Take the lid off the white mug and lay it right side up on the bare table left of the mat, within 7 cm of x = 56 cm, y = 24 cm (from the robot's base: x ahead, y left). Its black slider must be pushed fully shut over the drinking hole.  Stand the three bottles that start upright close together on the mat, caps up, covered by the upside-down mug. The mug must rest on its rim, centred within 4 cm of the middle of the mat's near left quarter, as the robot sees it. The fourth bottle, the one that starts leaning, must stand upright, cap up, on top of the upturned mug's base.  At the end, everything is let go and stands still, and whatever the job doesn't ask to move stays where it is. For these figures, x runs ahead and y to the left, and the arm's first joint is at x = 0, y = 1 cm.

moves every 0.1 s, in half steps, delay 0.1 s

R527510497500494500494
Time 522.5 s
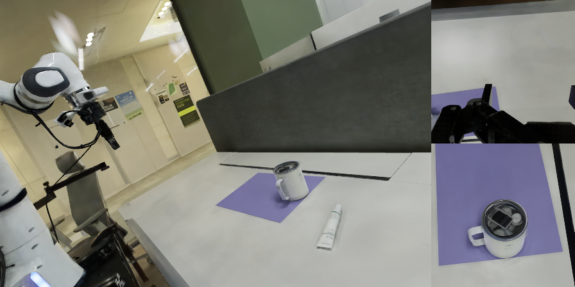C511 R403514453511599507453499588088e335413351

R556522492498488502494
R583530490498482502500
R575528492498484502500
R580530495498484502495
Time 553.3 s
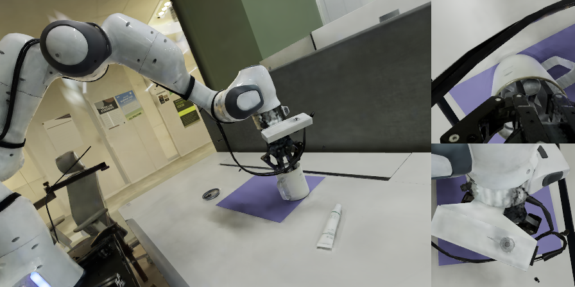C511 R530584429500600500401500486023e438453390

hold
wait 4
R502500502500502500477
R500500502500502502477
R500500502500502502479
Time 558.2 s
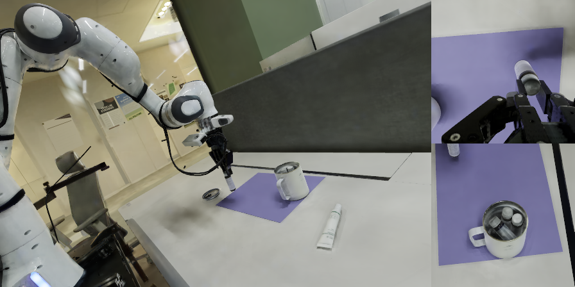C511 R483575461497600498447500585020e414432408

R505538493503502494490
R507530495503502494490
R507522497503502494490
R509512498503502493490
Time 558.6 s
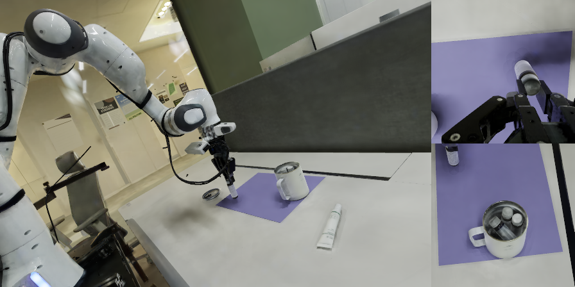C511 R482582460497600498447500585020e417435410

R511510498503502493490
R509510498503502493490
R507514495503502494490
R507516495503502494490
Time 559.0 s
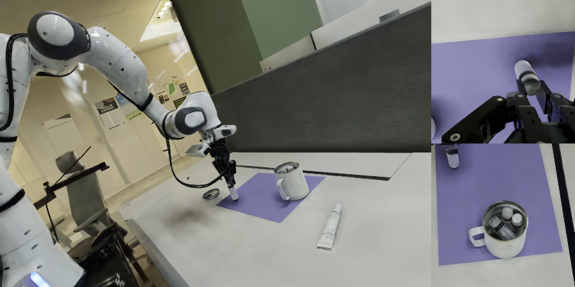C511 R482584460497600498448500585020e417437410

R507510495503502494490
R509504498503502494490
R511500498503502494490
R511498498503502494490
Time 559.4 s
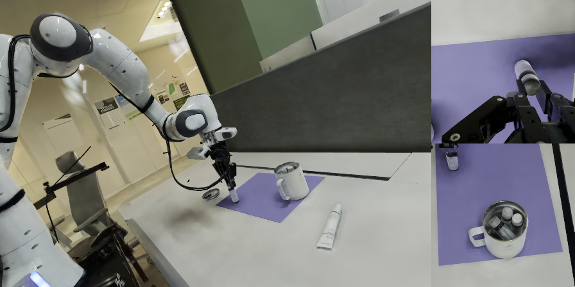C511 R481586460497600498448500585020e418438411

R511498498503502494490
R511498498503502494490
R509498498503502494490
hold
R496500497
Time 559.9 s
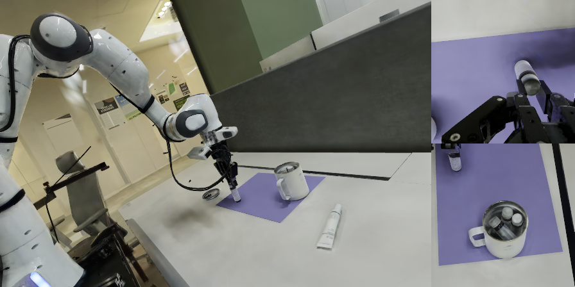C511 R483586460499600499449500586020e418438411

R494500497
R494498497
R494498497
R495498495
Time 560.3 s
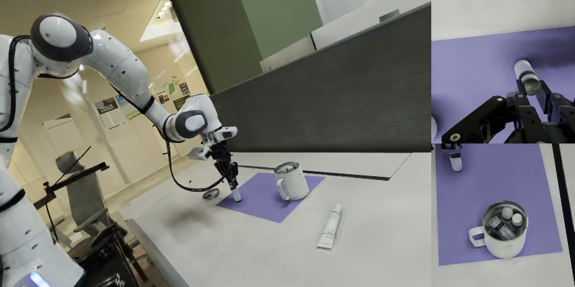C511 R483586460500600500449500586020e418438411

R495498495
R494498497
R494498497
R494498497
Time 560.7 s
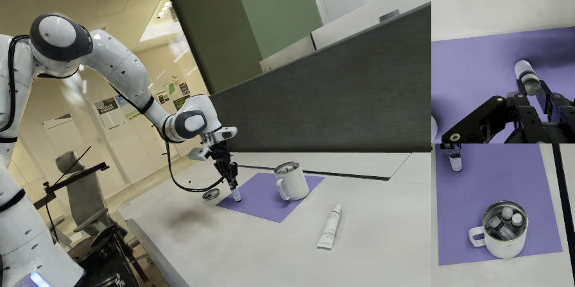C511 R483586460500600500449500586021e418437411

R496498497
hold
hold
hold
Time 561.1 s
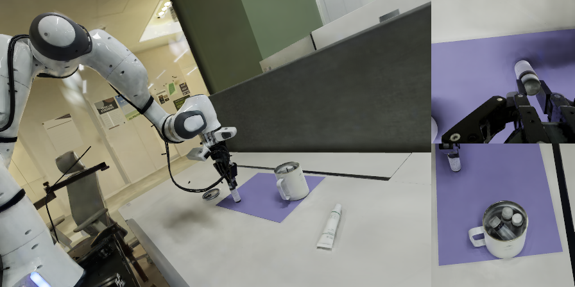C511 R483586460500600500449500586021e417437411

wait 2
R500498500500500500523
R500498500500500500523
R500498500500500500523
R502498502500500500515
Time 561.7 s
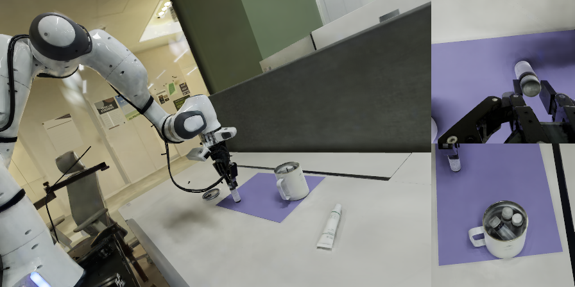C511 R482586459500600499449500586033e417437411

R502498502500500500506
R502498502
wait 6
R504464499
R506428499
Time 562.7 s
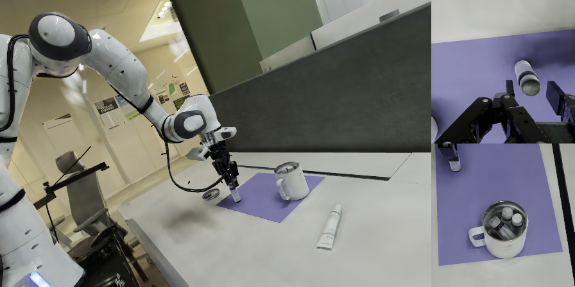C511 R483586460500600500449500586044e417436411

R531424486500512502476
R555434470500524502476
R564456461500528502480
R580478456498534500469
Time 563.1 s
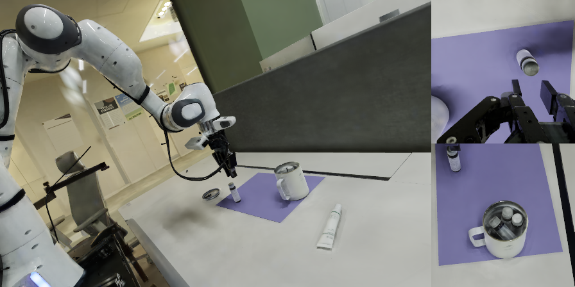C511 R487576458500600500453500588026e415432408

R585492459498536502478
R586498464498538502480
R594502467500540502488
R598506466500540500500
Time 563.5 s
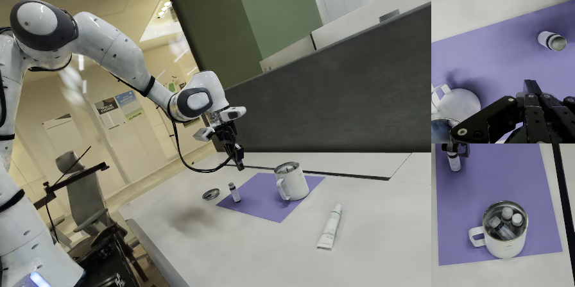C511 R497571451500600500467500594001e417432405

R598508468500540500500
R600512466498540502500
R602514467498542502500
R602516469498540502500
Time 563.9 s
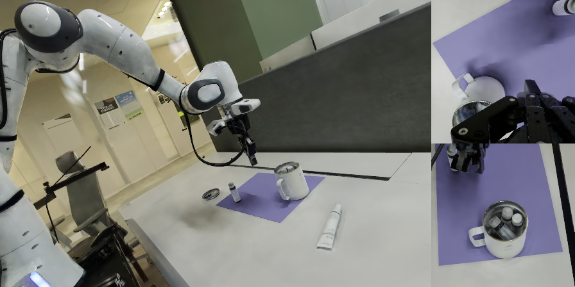C511 R510569445500600500485500599000e421436404

R604520467498540502500
R600524468498540502500
R595526469500536500500
R576526478500528500500
